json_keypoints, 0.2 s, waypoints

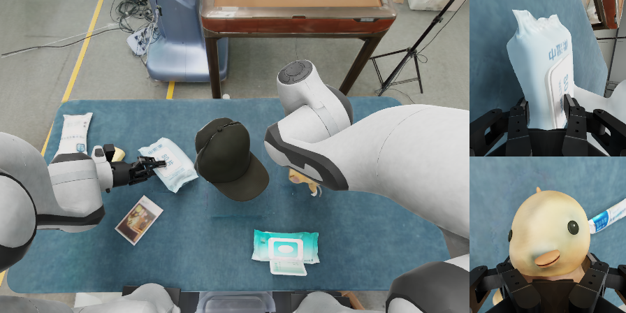R 480 -217 164, -2 -34 -94, -11 -93 34, 73. L 415 264 91, 39 -70 -59, 28 -52 81, 40. Camera 130 -7 862, 40 3 -92, 4 -100 -1
{"right": {"points": [482.6, -176.4, 276.6, 485.3, -173.6, 148.0, 475.0, -260.6, 179.6]}, "left": {"points": [367.7, 348.6, 161.6, 423.4, 248.6, 114.9, 406.5, 279.8, 66.4]}}

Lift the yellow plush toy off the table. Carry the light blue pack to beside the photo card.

{"right": {"points": [455.6, -168.4, 293.3, 459.8, -184.1, 171.5, 461.5, -234.2, 189.7]}, "left": {"points": [363.4, 355.4, 165.6, 397.6, 258.3, 103.2, 393.6, 269.6, 86.7]}}
